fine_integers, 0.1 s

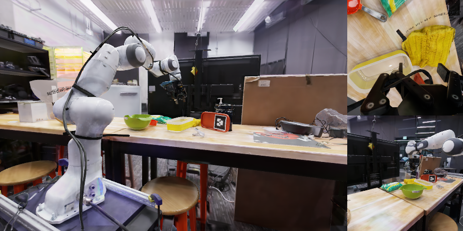R 732 -74 179, 11 -18 -98, 92 -36 17, 75. Camera -382 -568 234, 89 44 -13, 45 -89 1
73175,-7436,17898,24255,16411,-231,7495

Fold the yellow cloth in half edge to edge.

72871,-6428,13207,24675,15544,-1027,4421
